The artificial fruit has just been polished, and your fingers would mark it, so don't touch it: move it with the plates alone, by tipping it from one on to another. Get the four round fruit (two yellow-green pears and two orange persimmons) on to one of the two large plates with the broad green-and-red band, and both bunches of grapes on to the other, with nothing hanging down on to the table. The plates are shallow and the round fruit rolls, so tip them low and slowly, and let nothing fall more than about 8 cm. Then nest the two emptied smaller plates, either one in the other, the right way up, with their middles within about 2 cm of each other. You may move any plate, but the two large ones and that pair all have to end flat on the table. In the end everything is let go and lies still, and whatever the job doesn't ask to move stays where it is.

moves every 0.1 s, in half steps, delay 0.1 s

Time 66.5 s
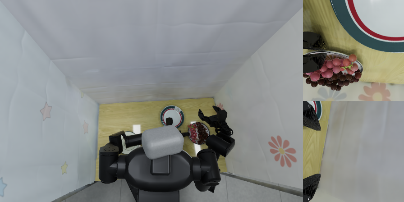C572 R595783334481556581597499523093e579777216 L579840291580559510559419506004e446777266

L500484500
L500478500
L500472502
L502466504
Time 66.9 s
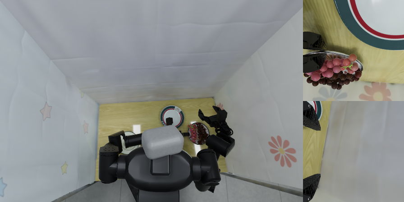C572 R595783334481556581597499523093e579777216 L578838290579560509560420506004e445777266

L504466504
L504470504
L504478504
L504486504
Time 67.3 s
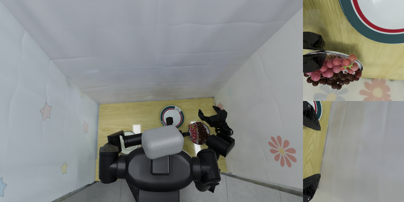C572 R595783334481556581597499523093e579777216 L578833290579560509560420506004e444776266

L504490504
L504492504
L504492504
L504492504
L502494502
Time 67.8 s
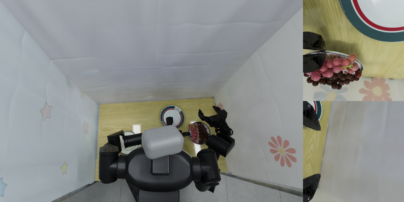C572 R595783334481556581597499523093e579777216 L578833290580560509559420506004e444776266

hold
hold
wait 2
L492496505
L483490509500504500496
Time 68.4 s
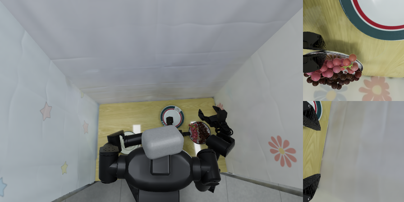C572 R595783334481556581597499523093e579777216 L578831291580559510559419506004e443776267

L469488518500506500496
L460490527502506500497
L446490534502508500497
L439488537500510500496
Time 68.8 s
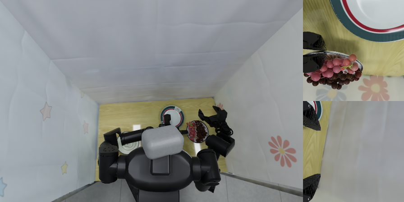C572 R595783334481556581597499523093e579777216 L571829294581559505558419503004e437773270

L433488543502508502496
L433490543502508502496
L448492532500506500496
L446494534502506502496e471484508
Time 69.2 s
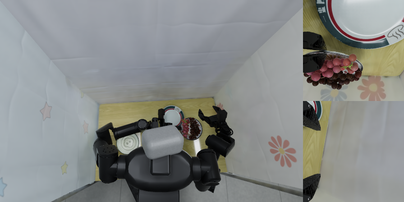C572 R595783334481556581597499523093e579777216 L560827301581559501559419500004e429769275

L439496535500508502496e469482508
L445498536
L445498538502502504496
L440494533500506504496
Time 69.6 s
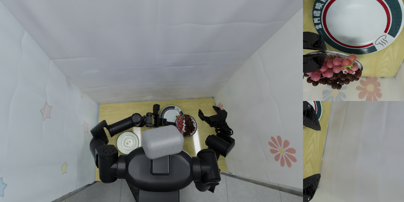C572 R595783334481556581597499523093e579777216 L550825307581559497559419497004e423765277

L444496534500504504496
L443496539502502506496
L439494535502504506496
L444494534502504506496
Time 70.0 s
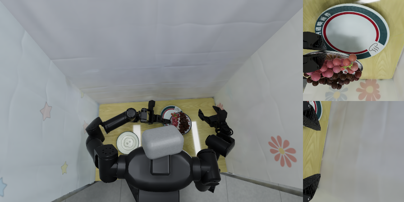C572 R595783334481556581597499523093e579777216 L537823313579561494561421494004e417759280

L445494536502502506496
L439492535501502508496
L443496535501502508496
L443496537503502508497e484486503
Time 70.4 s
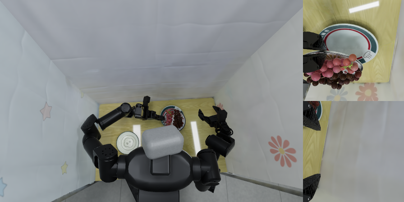C572 R595783334481556581597499523093e579777216 L526822319576565493564424491004e413754282

L438494533503502508496e482484501
L444494534502498506496
L442494533503500508496
L438492533503500510497
